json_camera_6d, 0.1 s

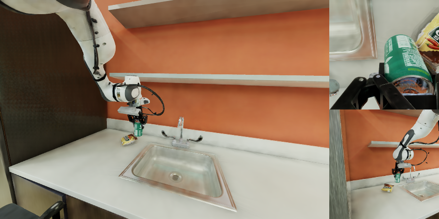R -180 123 744, 2 91 40, -95 -10 29, 58. Camera 394, 5 -99 -16
{"arm": {"position": [-0.180, 0.123, 0.744], "rotation": [-0.305, 0.391, -0.868, -0.952, -0.103, 0.288], "gripper": 0.058}}

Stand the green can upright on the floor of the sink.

{"arm": {"position": [-0.173, 0.116, 0.722], "rotation": [-0.294, 0.367, -0.883, -0.956, -0.100, 0.277], "gripper": 0.019}}
